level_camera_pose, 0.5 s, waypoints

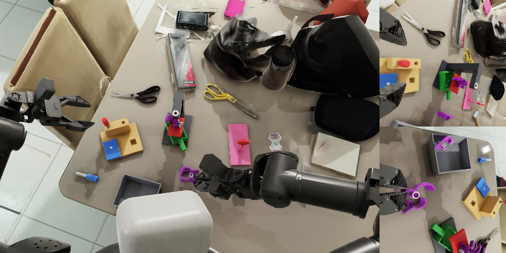R 38 1050 290, -53 80 27, 45 0 89, 4. L -319 975 496, 72 66 24, 31 0 -95, 65. Camera 1164, 1 91 42, 100 -1 0
R510762322447580527545500589004 L420744374572566524531500405065

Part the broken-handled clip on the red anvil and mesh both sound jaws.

R509768322446580527544500590000 L420744374572566524531500405066
